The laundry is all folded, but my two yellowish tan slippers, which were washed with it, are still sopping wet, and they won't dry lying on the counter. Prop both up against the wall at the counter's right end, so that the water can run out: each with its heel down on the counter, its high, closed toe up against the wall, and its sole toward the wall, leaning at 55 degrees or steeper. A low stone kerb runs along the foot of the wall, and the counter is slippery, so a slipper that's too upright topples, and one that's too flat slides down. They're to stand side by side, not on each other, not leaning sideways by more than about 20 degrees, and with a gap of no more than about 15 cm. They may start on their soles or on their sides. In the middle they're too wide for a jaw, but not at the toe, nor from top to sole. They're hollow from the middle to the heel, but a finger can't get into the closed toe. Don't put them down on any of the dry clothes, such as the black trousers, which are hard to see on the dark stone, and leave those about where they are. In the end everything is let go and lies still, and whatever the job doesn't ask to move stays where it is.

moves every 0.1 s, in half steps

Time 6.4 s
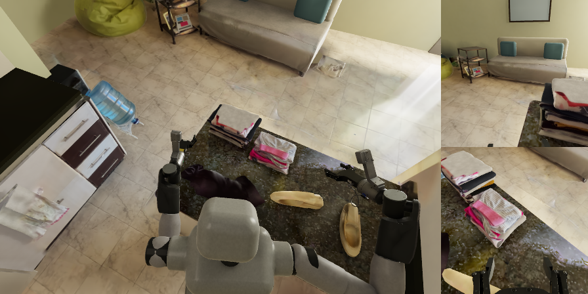C557 R621710363474558577595500532071e628713244 L460741425516526595599499484071e446767294

R532538488492510500500e494500487
R613634444467532502500e477498453
R692736361438556502500e458488417
R628668387455540503500e469490440
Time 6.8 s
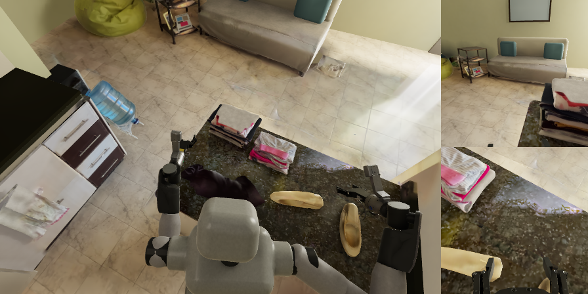C557 R645738348491576564600505508071e623712235 L460741425516526595599499484071e446767294

R618668334450542501500e462478437
R633684268436548495500e452464427
R588626324456536501500e463472449
R536560395475518501500e479480473
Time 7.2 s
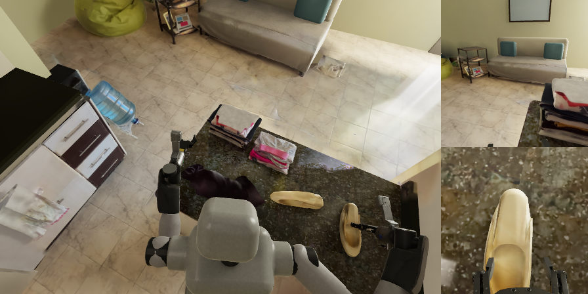C557 R665765315506593537598501481071e617707224 L460741425516526595599499484071e446767294

R518526449487506498500e490490488
R508514472494504500500
hold
hold
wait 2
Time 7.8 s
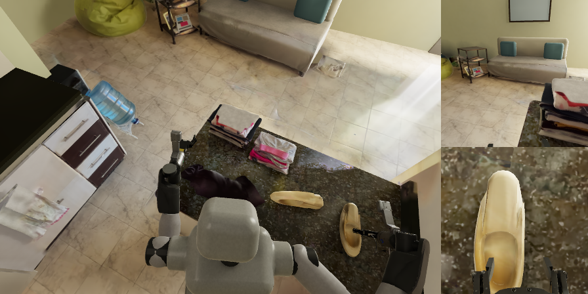C557 R666768310507594533598500479071e616706223 L460741425516526595599499484071e446767294

R501504502500500500472
R501506504500500500472
R502508506502500499482
R504508505
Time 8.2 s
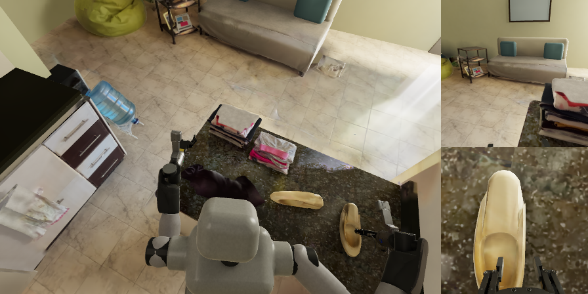C557 R666769310507594533598500479044e616707223 L460741425516526595599499484071e446767294

R503508503
R503508503e500522506
R503508503e500524506
R500508508
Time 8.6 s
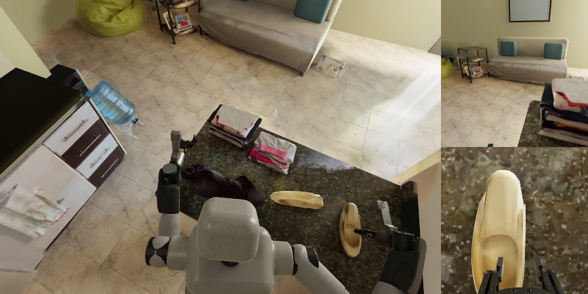C557 R667771311507594533598500480043e616710224 L460741425516526595599499484071e446767294

R501508504
R503508503
R503508503
R504508505
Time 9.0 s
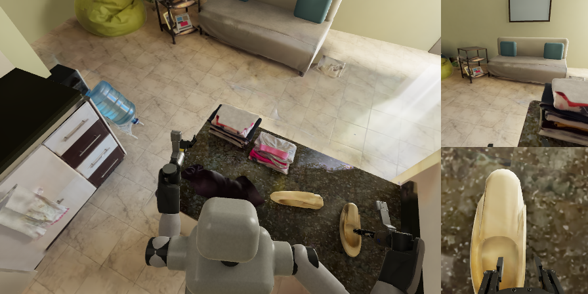C557 R667773311507594533598500479043e616711225 L460741425516526595599499484071e446767294

R504508505
R504506505
R503506503
R504506505
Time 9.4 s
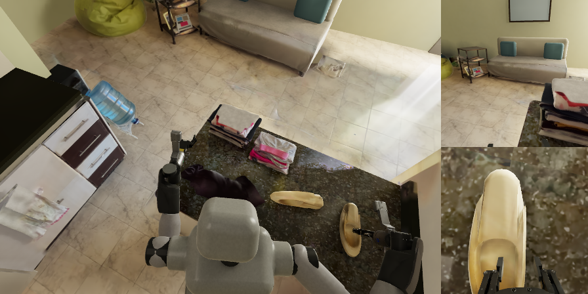C557 R667774312507594533598500479043e616712225 L460741425516526595599499484071e446767294

R504508505
R504508505
R503508503
R503508503
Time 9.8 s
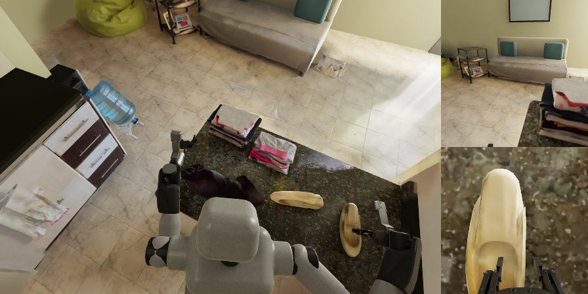C557 R667776313507594533598500479043e616713226 L460741425516526595599499484071e446767294

R502508506
R502508506
R504508505
R504508505501502502500
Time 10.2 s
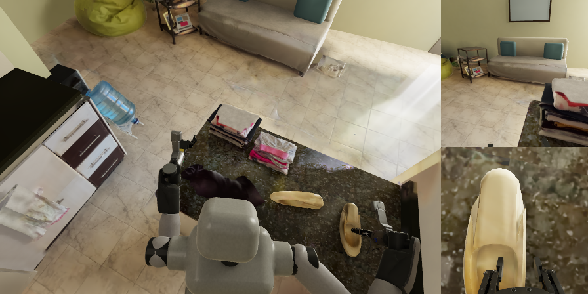C557 R668778313507594533598500479043e617714226 L460741425516526595599499484071e446767294

R504508505
R504508505
R504508505
R501506504
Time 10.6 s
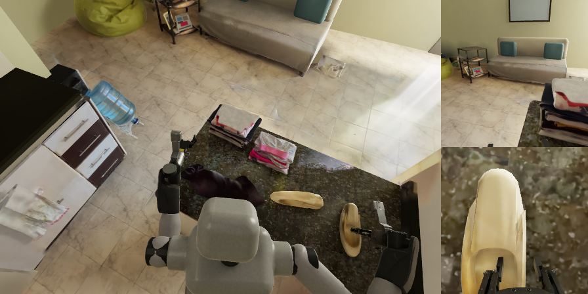C557 R668780314506594533598501479043e617714227 L460741425516526595599499484071e446767294

R501502504500500500460
R503500501500500500460
R503500501499502498471
R502500499500502500490
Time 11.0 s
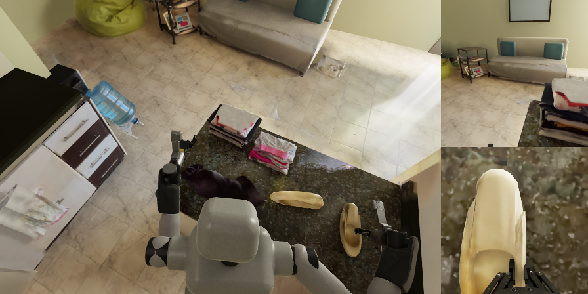C557 R668780314507594533598501478010e617715228 L460741425516526595599499484071e446767294

R501500502502500499491
R500500500500500500491
hold
hold
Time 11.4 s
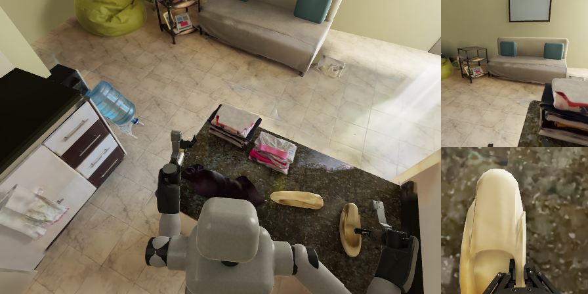C557 R668780314507594533598501478010e617714227 L460741425516526595599499484071e446767294

hold
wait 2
R500464500
R500430500
R501448504
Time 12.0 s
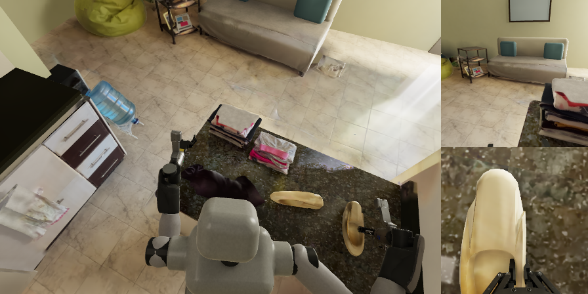C557 R668772314507594533597501478009e618712227 L460741425516526595599499484071e446767294

R500484500
hold
hold
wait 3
R503494503500496492492e499498498
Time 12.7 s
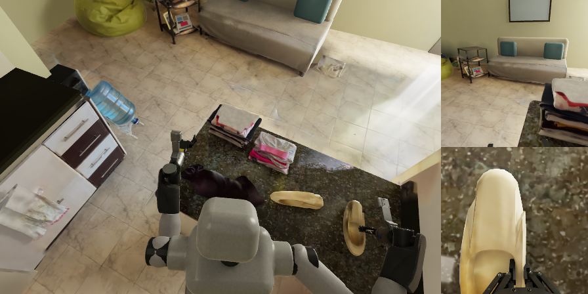C557 R668771314508594533598500479009e618711227 L460741425516526595599499484071e446767294

R513480515495484470492e501488497
R520458531490472449492e503478497
R511440549492466440492e504472499
R499436557495466443492e504474499
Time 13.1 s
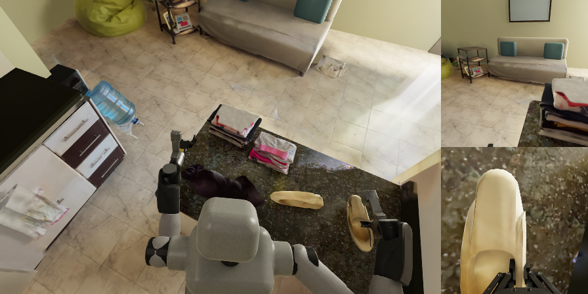C557 R672761321535588532593464497009e618707226 L460741425516526595599499484071e446767294

R492454542496476461492e504482501
R494480521500490485492e503492501
R499496504
hold
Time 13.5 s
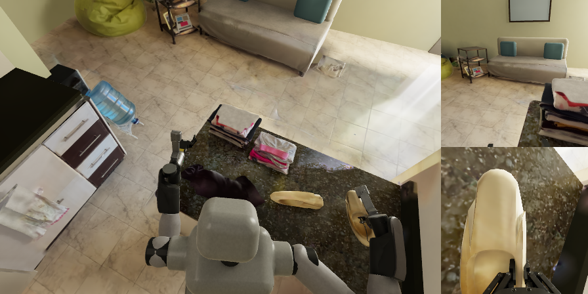C557 R672757325542584535588454504009e618706226 L460741425516526595599499484071e446767294

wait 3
R503498501e500500500
R511496503503502495492e497504499
R526490502508504491492e494512494
R536484501513506488492e486520490
R548478500518508484492e483526484
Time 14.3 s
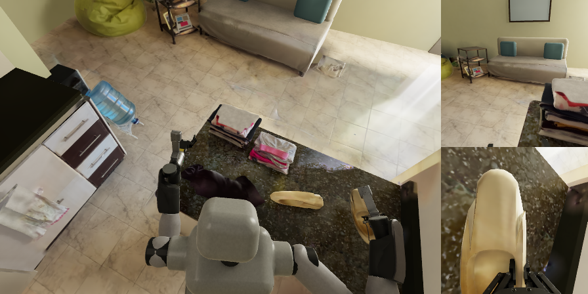C557 R677755326550578539584446499009e617708225 L460741425516526595599499484071e446767294

R554474498521510481492e478532484
R558470492525514478492e474538483
R562466489528516477492e470544484
R560462486532518475492e469550487
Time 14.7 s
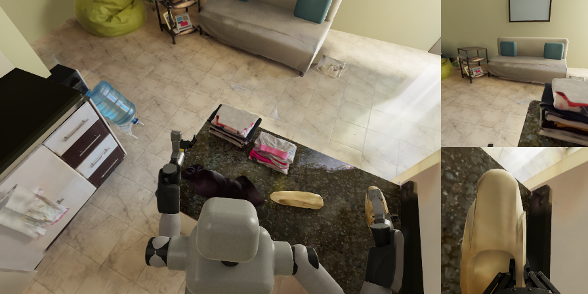C557 R688749325564562545575436483009e613714222 L460741425516526595599499484071e446767294

R561460479536522474492e465554490
R556460470537524476492e462558493
R551462463539528477492e460562498
R547464454541530477492e459566502
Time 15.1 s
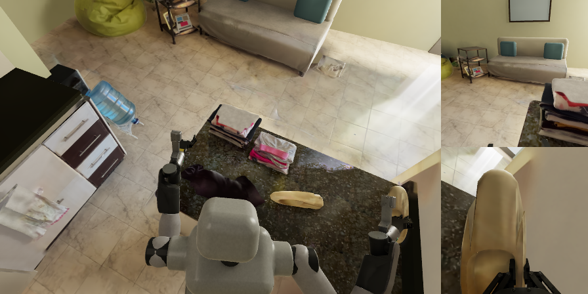C557 R701738318584532545553431450009e604727221 L460741425516526595599499484071e446767294

R536472447542532479492e456566507
R527480437542534481492e454566512
R517488434543536483492e453566519
R507500429542538487492e453566525
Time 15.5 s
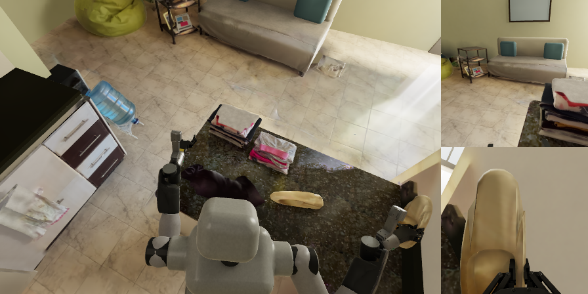C557 R706733305596506527526445421009e595739223 L460741425516526595599499484071e446767294

R497512430543538489492e454562529
R488520428541538491492e456558533
R479532433539538496492e456554534
R472540437537536499492e459548536
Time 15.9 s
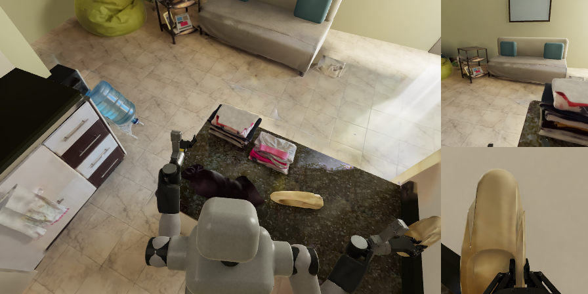C557 R703736290600496499498469405009e586750229 L460741425516526595599499484071e446767294

R467544447534532500492e461542535
R464548452530532501492e464536534
R463548461526528502492e470532532
R466544473522522504492e473526529
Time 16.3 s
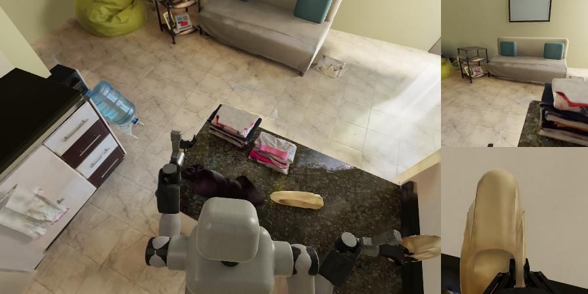C557 R697743280598498479479487403009e580757235 L460741425516526595599499484071e446767294

R471538480518518505492e479520525
R477528486514514504492e485514519
R486516494507508502492e491508513
R496508499e497504505
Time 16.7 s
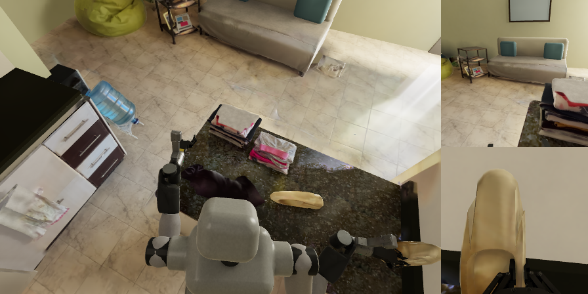C557 R692749277595503469469496405009e577760238 L460741425516526595599499484071e446767294

R499502503
hold
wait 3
R504502499
R507502496
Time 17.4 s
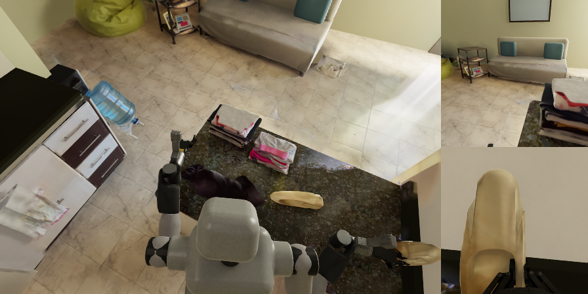C557 R692750277595503468469496405009e577760238 L460741425516526595599499484071e446767294

R510502497e486514523
R510500499e482518531
R509508495
R509504495503502501492
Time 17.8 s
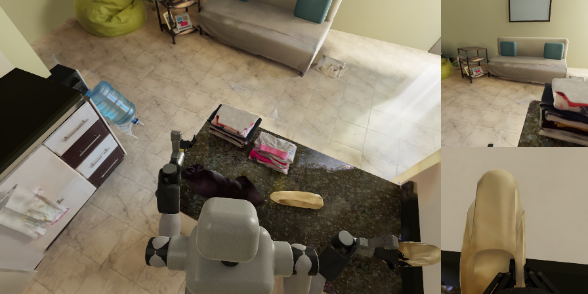C557 R694750276595503468468496405009e574762242 L460741425516526595599499484071e446767294

R509502495
R510500497
R510502497e493510519
R510500499499502498492e494510521
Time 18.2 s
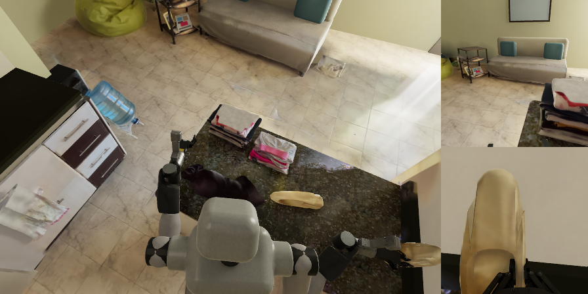C557 R695750276595502468468496405009e574763243 L460741425516526595599499484071e446767294

R509506495
R510504497
R510500497
R510500497
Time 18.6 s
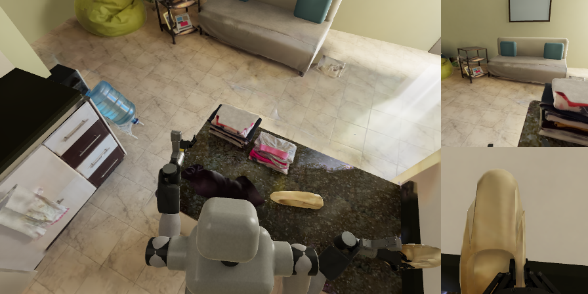C557 R697752275594503466467496406009e575764245 L460741425516526595599499484071e446767294

R510500497
R510500497e500506513
R510500499e500506515
R510504497
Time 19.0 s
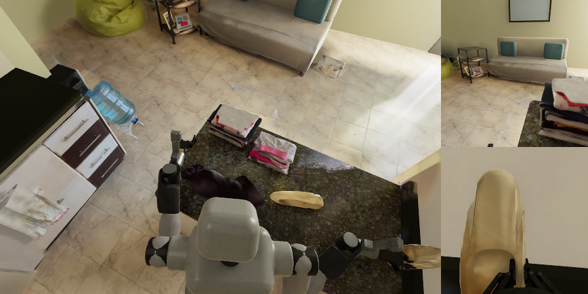C557 R699752274594502467467496406009e575764246 L460741425516526595599499484071e446767294

R510504497500502500492
R510502497
R508498498
R504502499
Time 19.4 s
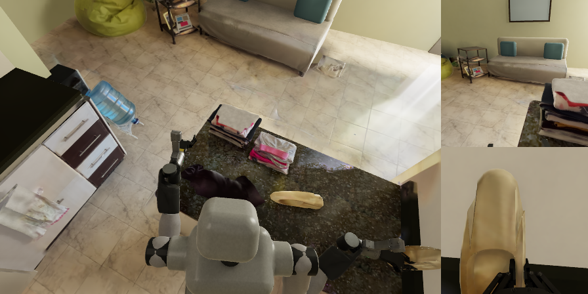C557 R700753273594502466466496406009e575764247 L460741425516526595599499484071e446767294

R503506501
R501508502
R501510502
R501510502
